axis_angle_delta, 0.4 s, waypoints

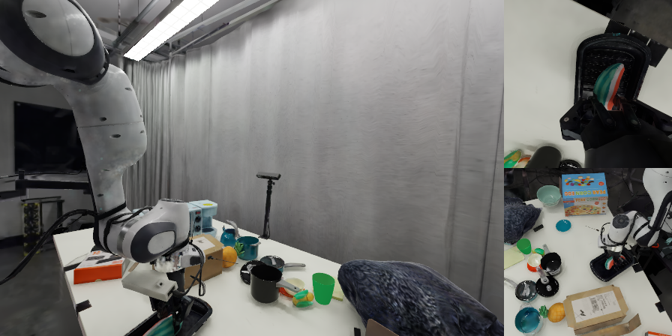R 431 123 35, -2 0 -100, -39 92 0, 40. Camera 184 -404 496, 73 69 -4, 69 -72 3

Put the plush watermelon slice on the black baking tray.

position: 1.2 0.2 -2.7; rotation: 0.20 -0.95 -0.23 1.0; gripper: 0.0
